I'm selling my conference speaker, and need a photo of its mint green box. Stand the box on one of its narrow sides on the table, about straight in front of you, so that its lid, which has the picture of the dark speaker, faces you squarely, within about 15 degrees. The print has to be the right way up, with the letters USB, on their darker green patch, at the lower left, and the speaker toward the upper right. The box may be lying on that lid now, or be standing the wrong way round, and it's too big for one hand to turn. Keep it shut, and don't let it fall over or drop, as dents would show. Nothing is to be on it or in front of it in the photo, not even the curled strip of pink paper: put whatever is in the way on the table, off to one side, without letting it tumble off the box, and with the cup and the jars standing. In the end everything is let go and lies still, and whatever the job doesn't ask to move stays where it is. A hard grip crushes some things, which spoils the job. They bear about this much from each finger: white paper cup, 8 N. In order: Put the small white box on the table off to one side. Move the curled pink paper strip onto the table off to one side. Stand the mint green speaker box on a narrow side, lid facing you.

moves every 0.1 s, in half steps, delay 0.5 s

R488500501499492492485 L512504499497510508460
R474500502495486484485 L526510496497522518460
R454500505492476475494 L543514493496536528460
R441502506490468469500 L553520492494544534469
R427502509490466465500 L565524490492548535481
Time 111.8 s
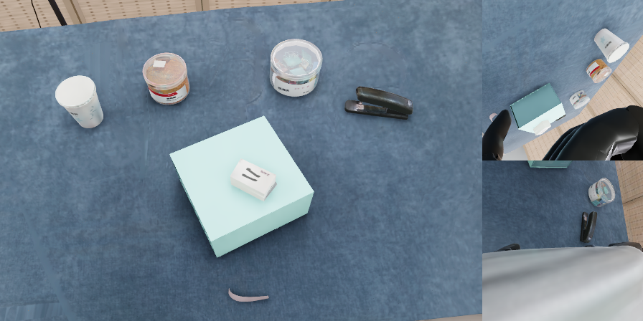C560 R598606306443566549503442582103e626543228 L403607294551565557472451582103e388539215

R417502508490466465500 L573526489492548535500
R405504509488466467500 L583528486494548536500
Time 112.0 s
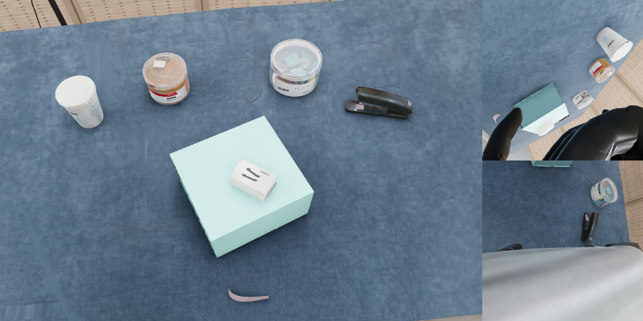C560 R595606306445572543493444583089e625540230 L407608293551570550485450585056e388538217

R401504509488466467500 L589532484494548536500
R397504511490466467500 L597536483492548535500
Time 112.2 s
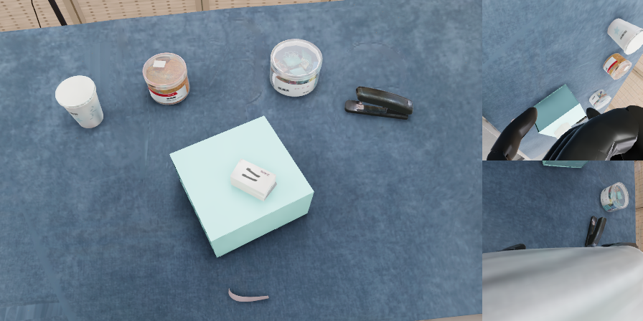C560 R590606307448577537481448583089e625537233 L411610292550575543499451587032e389536219

R397504513490468467500 L599536483492548535500
R393506511488470469500 L603538483492548534500
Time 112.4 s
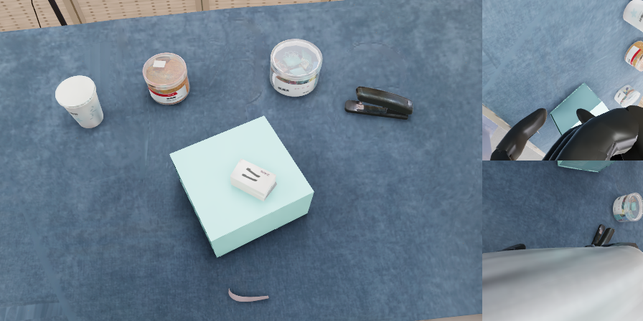C560 R579607308457586526461456581089e623530238 L421613291544584530526456586030e389532224

R393506511488470469500 L603540483492546535500
R393506511490470471500 L608542481492546535500
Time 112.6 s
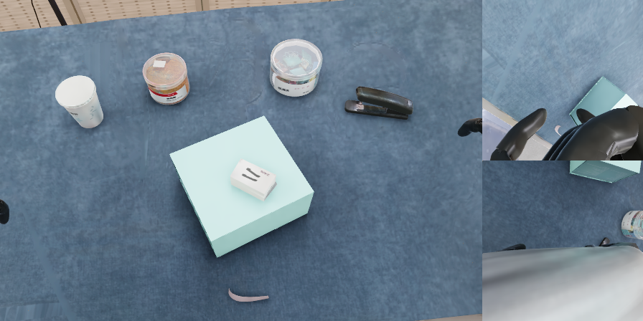C560 R572607309463591520450462578089e621526242 L428616290539589524541460582030e390530228

R391504510490472473500 L610542482492546535500
R389508506491478479500 L610544482492536526500
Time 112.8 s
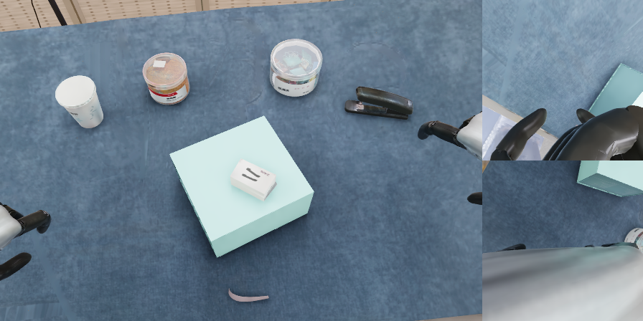C560 R561608310473595513437472572089e618522247 L438620288531594515559469574030e392527233

R389508506493484485500 L610544480493524518500
R391514504494492494500 L598542479493510508500
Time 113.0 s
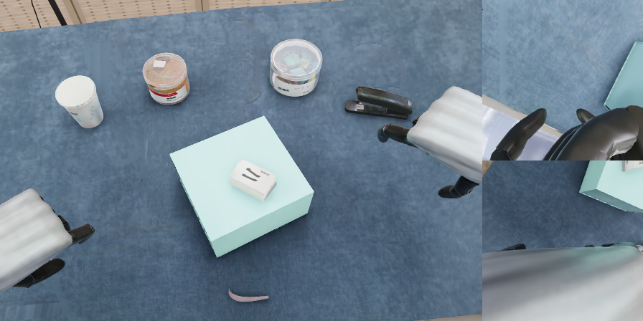C560 R551609311483598508426483565089e613518254 L449624286520598508574479564030e394525239

R393512509 L592538476492500499500
R401516509 L590544480494496498500
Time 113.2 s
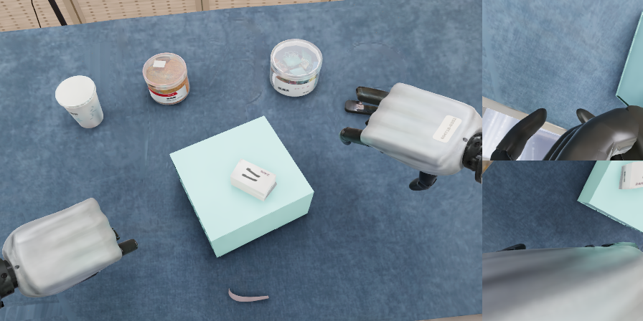C560 R541609313494600504419492558089e606515261 L459628285508600504586491551030e397525246

R407518512 L600550479494496498500
R437518506 L569542483
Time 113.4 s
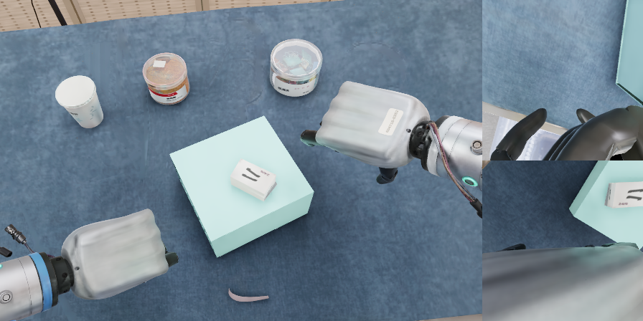C560 R529610314499600502415498553089e597514268 L470633284500600504591499542030e400529251

R464516501 L539532489
R488510503 L512518499
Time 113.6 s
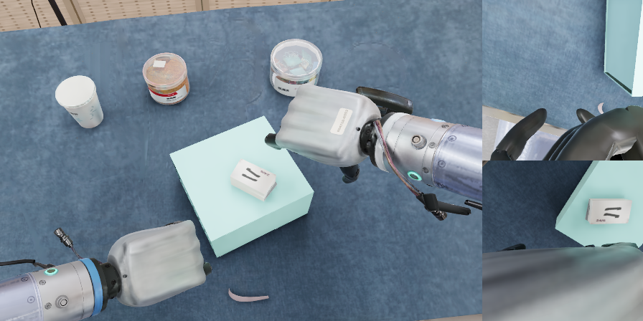C560 R518611314500600501414499552089e587514275 L479636282499600503592500540030e403537256

R496502502 L504506498
hold
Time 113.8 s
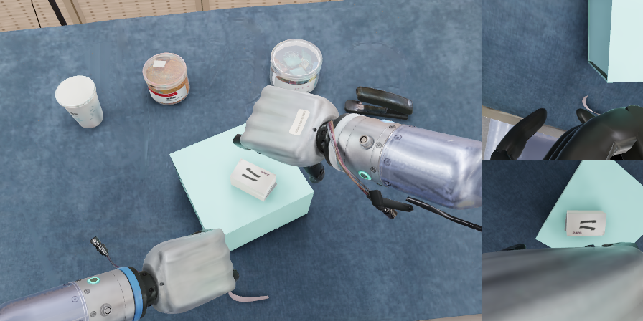C560 R507614316500600501414499552089e576517279 L491642279500600501591499541030e411546264

hold
hold
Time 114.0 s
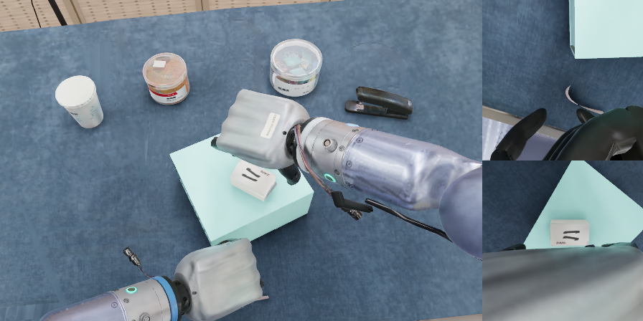C560 R505615316499600500414499552089e574518280 L493644279500600501591500542030e414549265

R502514504 L500512502
R502530504500502498500 L500522504
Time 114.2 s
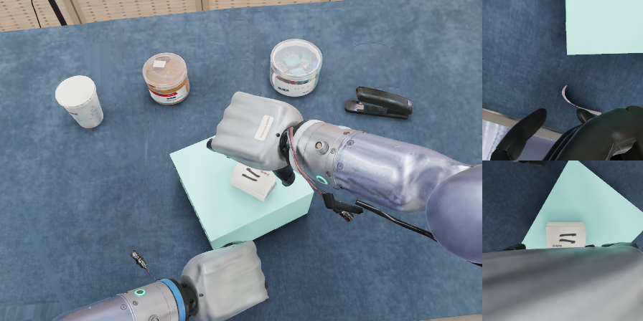C560 R504615316499600500414499552089e573518281 L494645279500600500591500542030e415550266

R502544500 L498530500
R500548502498504500500 L500534500
R502544500 L500532498
R502538498 L500526498
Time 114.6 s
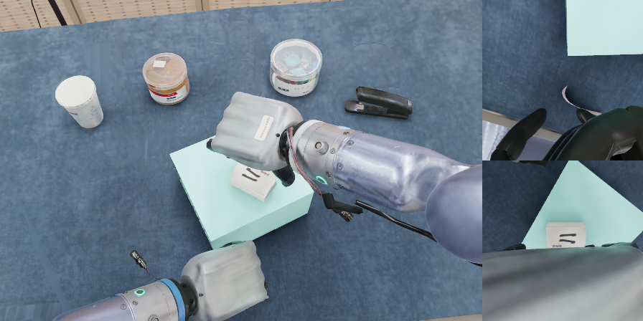C560 R504616316499600501414499552089e572520281 L494646279500600501591500542030e415551266

R500524498500500500494 L500518498500500500493
R500516500500500500494 L500512498500500500493
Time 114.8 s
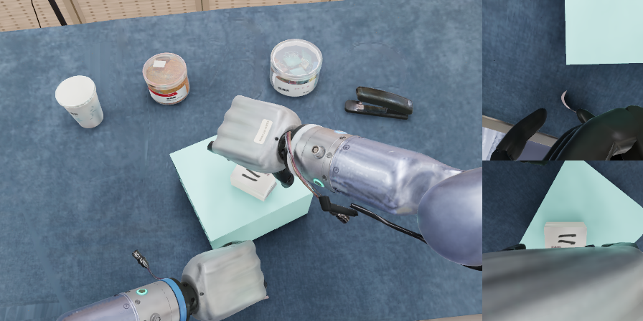C560 R504621317500600500415500553089e571524282 L494650280500600501591500542030e415553265

R500508500500500500460 L500510498500500500484
R502504500500500500463 L500512498500500500488
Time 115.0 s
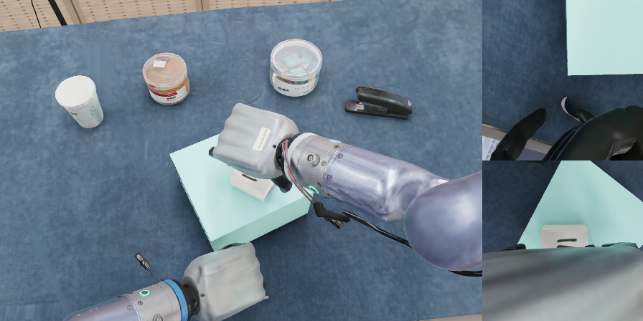C560 R504626317500600500416500553089e571528283 L494653280500600501591500542030e415556264

R502500500500500500488 L500512498500500500490
R502500500 L500510498
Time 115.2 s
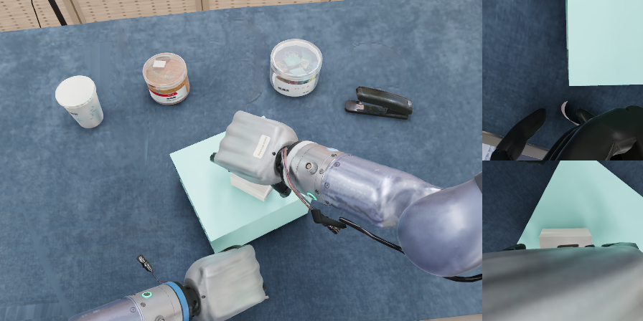C560 R504627317500600500416500554087e570529284 L494654280500600501591500542027e415557264

L500506498
L500504498
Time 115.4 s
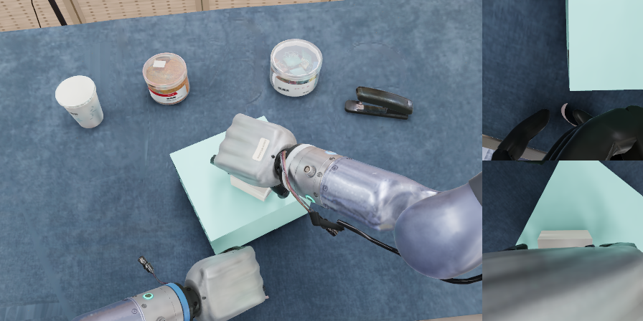C560 R504628317500600500415500553056e570530284 L494655280500600501591500542010e415558263

R500494498 L500496498
R500484498 L500486498
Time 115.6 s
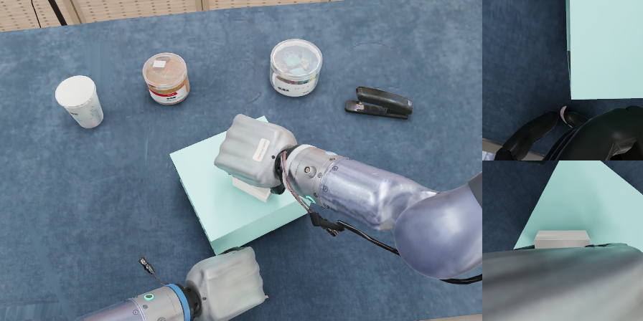C560 R504628317500600500415500553053e570530284 L494656280500600501591499542001e416559263

R498468500 L500468500
R498454502 L498456502
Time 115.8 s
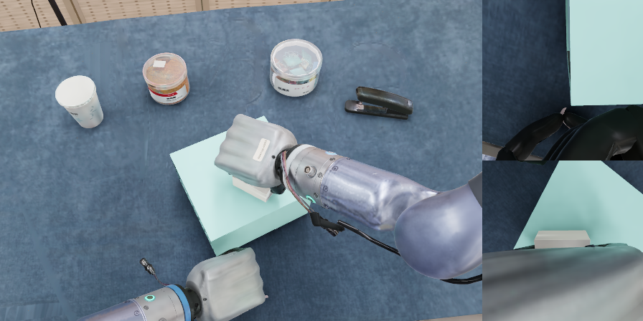C560 R504628317500600500415500553053e570530284 L494657280500600502591499542000e416559263

R496450500 L498452502
R496454500 L498454504
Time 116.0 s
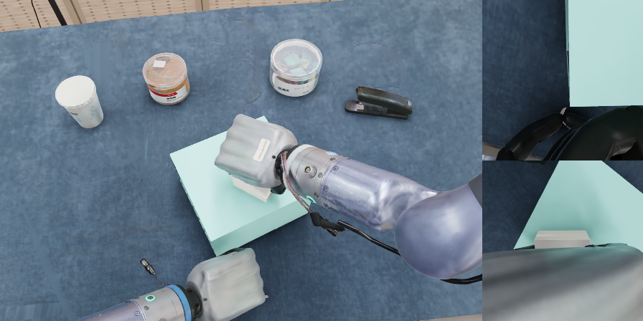C560 R505628317501600500415500553053e570530284 L494657279500600501591499542000e416559263

R496474498 L500474504
R498490498 L500492504
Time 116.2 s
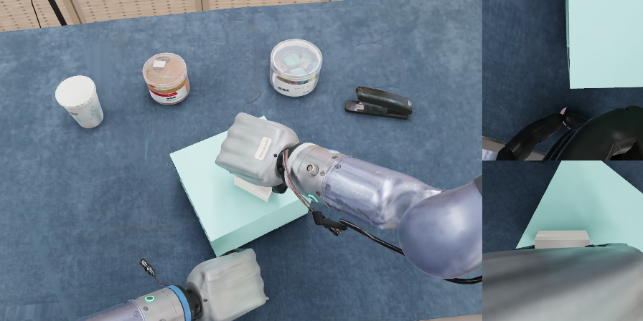C560 R505624317501600500416500554053e571526283 L494653279500600501591500541000e415556264

R498500496
hold
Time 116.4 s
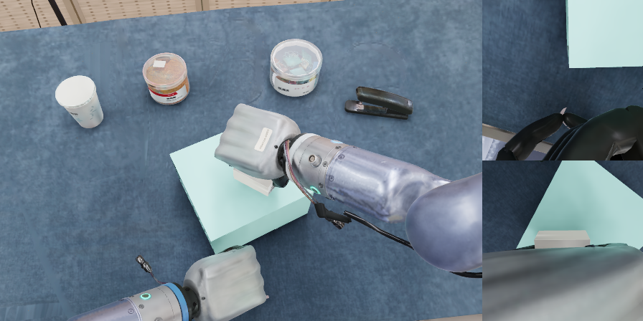C560 R505620317501600501416500554053e571523282 L494649279500600501591500541000e415553265

hold
R516496499 L488486501
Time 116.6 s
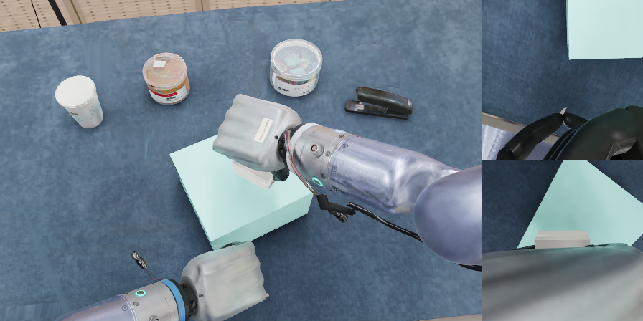C560 R505617317500600501416500554053e571520281 L494646279500600501591499542000e415550266

R534494500 L476474504
R580506506 L437472510
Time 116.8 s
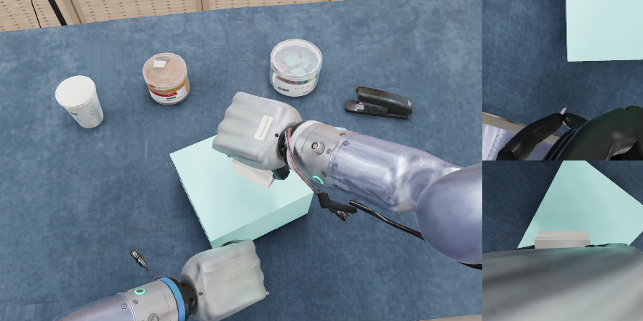C560 R505617317501600501416500554053e571519281 L494646279500600501591500542000e415550266

R614518508 L405474515
R638530510 L384486518502498502500
R638534510 L384492518504496502500
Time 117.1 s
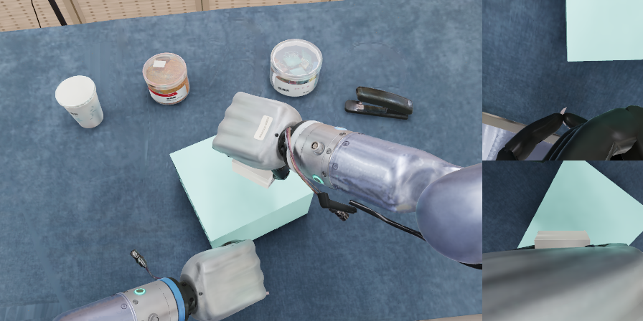C560 R505617317500600500415500553053e573519281 L493645279500600501591500542000e414548266

R632536509 L374498519504492504500
R622538508 L368500521504488504500
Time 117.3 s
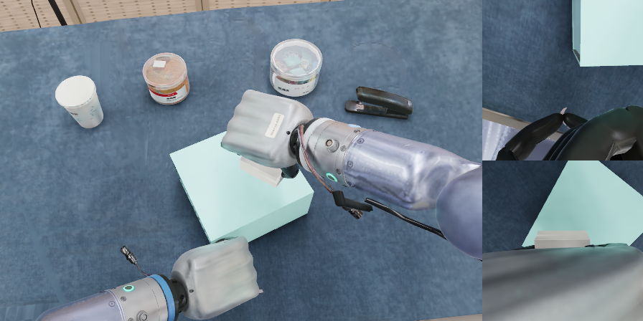C560 R515617317500600500415500553053e582519278 L486641280501600500591499542000e407542260

R622542508 L364506521504486502500
R626546509 L367510517504486502500
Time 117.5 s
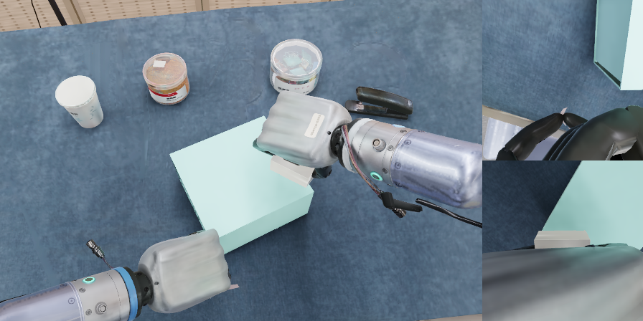C560 R525619318499600500416500554053e591521275 L477640282502600499590499544000e402539255

R626554507504496496500 L369520515502486502500
R620562504 L373526515502484500500
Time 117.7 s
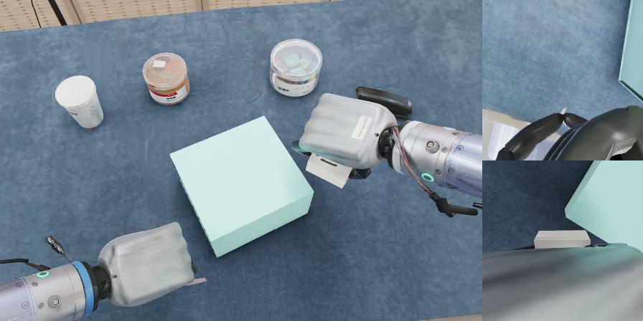C560 R538623319499600499416500554053e601524269 L465639283502600499588499548000e399534250

R606574499 L385544512502486500500
R592580500 L399556509500490500500
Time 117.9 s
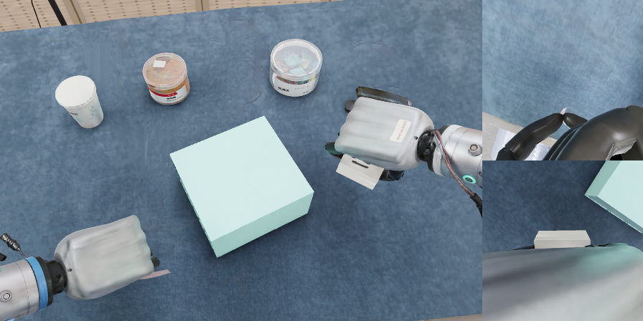C560 R554628321499600499416500555053e608527264 L447640286501600500584499554000e397531247

R550564495 L444552504
R519546493 L480540501
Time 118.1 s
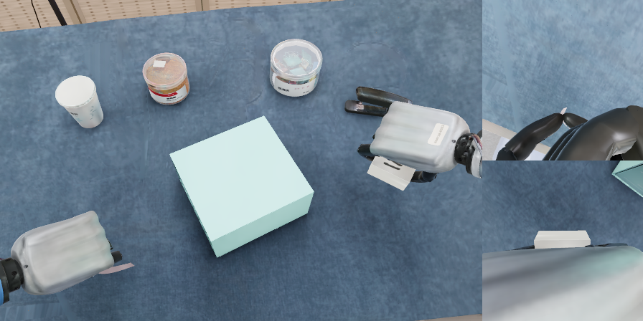C560 R564632322499600500416500555053e610530262 L437642288500600500582500558000e396532246

R498530498 L500530496
R502526498 L498524496
